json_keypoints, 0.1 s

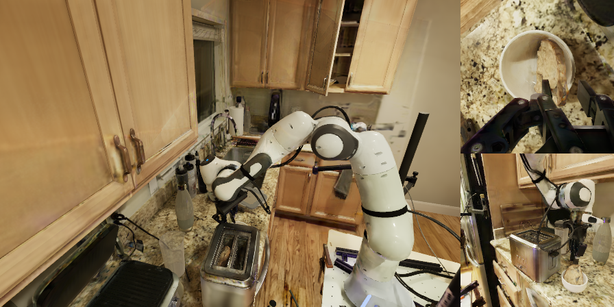R 563 -36 112, -24 -12 -96, 41 88 -21, 35. Camera 225 684 848, 38 -82 -43, -91 -42 0
{"arm": {"points": [592.0, -21.7, 227.6, 551.7, -60.5, 117.9, 574.5, -11.9, 106.1]}}

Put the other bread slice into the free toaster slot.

{"arm": {"points": [582.6, -24.8, 202.0, 542.6, -64.0, 92.2, 566.1, -15.0, 80.3]}}
